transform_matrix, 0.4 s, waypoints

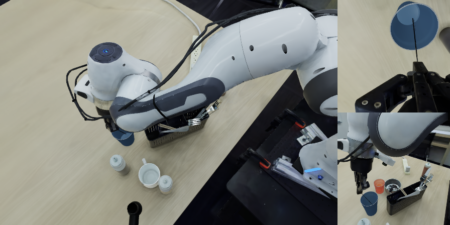R 600 495 189, 8 21 -97, -95 32 -1, 2. Camera 237 549 894, 33 -30 -90, -69 -73 -1
matrix: -0.305 -0.949 0.081 0.600 -0.925 0.316 0.211 0.495 -0.225 -0.011 -0.974 0.189; gripper: 0.002

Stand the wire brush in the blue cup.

matrix: -0.293 -0.952 0.089 0.604 -0.929 0.306 0.209 0.494 -0.226 -0.022 -0.974 0.131; gripper: 0.000
